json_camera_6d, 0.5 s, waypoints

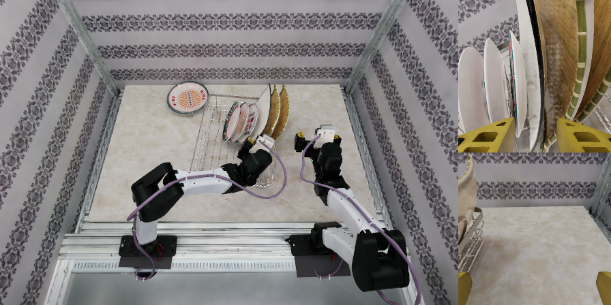R 313 -63 917, 8 -72 69, 100 4 -7, 93. L 95 -35 935, 20 -64 74, 88 45 16, 28. Camera 956, -1 -50 -87
{"right": {"position": [0.313, -0.063, 0.917], "rotation": [-0.016, -0.694, -0.720, 0.997, 0.045, -0.065], "gripper": 0.093}, "left": {"position": [0.095, -0.035, 0.935], "rotation": [0.435, -0.618, -0.655, 0.879, 0.450, 0.160], "gripper": 0.028}}

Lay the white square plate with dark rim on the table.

{"right": {"position": [0.313, -0.063, 0.916], "rotation": [-0.016, -0.693, -0.721, 0.997, 0.045, -0.065], "gripper": 0.093}, "left": {"position": [0.103, -0.045, 0.932], "rotation": [0.407, -0.610, -0.679, 0.887, 0.443, 0.134], "gripper": 0.028}}
